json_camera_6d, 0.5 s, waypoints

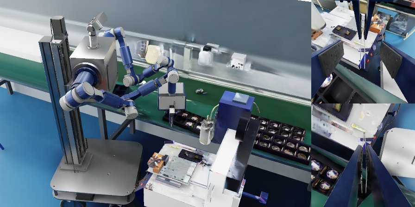R 89 106 1838, 1 89 46, -100 1 -2, 6. L 90 47 1877, 0 96 -27, -100 0 0, 61. Camera 1296, 0 -83 -56
{"right": {"position": [0.089, 0.106, 1.838], "rotation": [0.021, 0.455, -0.890, -1.000, 0.015, -0.016], "gripper": 0.006}, "left": {"position": [0.090, 0.047, 1.877], "rotation": [0.004, -0.271, -0.963, -1.000, 0.002, -0.005], "gripper": 0.061}}

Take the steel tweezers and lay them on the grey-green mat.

{"right": {"position": [0.089, 0.106, 1.838], "rotation": [0.021, 0.455, -0.890, -1.000, 0.015, -0.016], "gripper": 0.000}, "left": {"position": [0.089, 0.078, 1.882], "rotation": [0.018, -0.270, -0.963, -1.000, 0.016, -0.023], "gripper": 0.031}}
